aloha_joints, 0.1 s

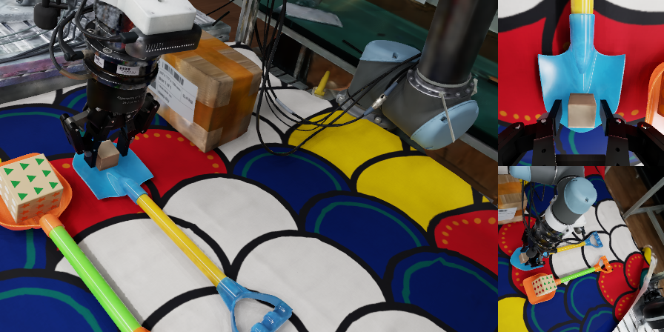R joints -20 -75 102 -119 -100 -108, 557 -151 35, 0 -19 -98, 100 -1 1, 50. Camera 831 293 455, -65 -44 -61, -68 71 21
[-0.354, -1.314, 1.777, -2.072, -1.751, -1.883, 0.56]

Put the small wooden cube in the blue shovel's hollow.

[-0.348, -1.330, 1.750, -2.026, -1.753, -1.877, 0.56]
